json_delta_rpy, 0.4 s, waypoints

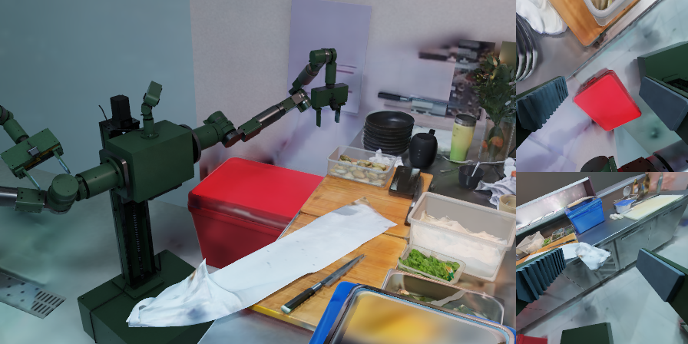R 262 -470 326, 92 -1 -38, -13 -95 -28, 86. L 403 669 192, 0 1 -100, -32 -95 -1, 86. Base. Head 48 29. Camera 1617 -1045 1067, -60 64 -47, 73 69 0

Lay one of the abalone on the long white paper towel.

{"right": {"position": {"x": 0.1, "y": 0.1, "z": 0.0}, "rotation": {"roll": -0.1, "pitch": -0.1, "yaw": 0.0}}, "left": {"rotation": {"roll": 0.0, "pitch": 0.0, "yaw": 0.1}}, "base": {"forward": 16.6, "left": -10.1, "turn_left": -1.3}, "head": {"pan": -0.1, "tilt": -0.1}}
